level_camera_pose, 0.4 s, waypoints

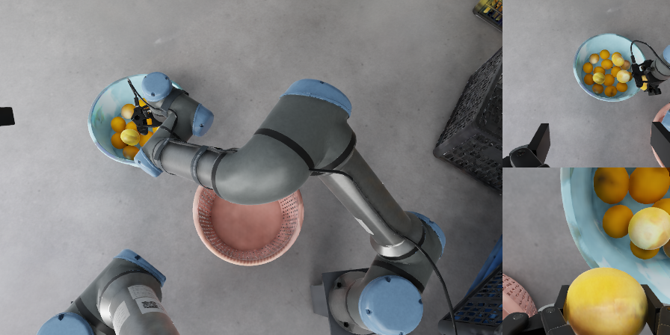R -199 1088 476, 0 100 0, -25 0 97, 62. L -416 545 263, -5 88 48, 100 1 10, 88. Camera 1323, 5 95 32, 100 -5 0
R450772369500600500475500597062 L396636316495588548600501510088

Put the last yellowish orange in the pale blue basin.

R421777378500600500502500600022
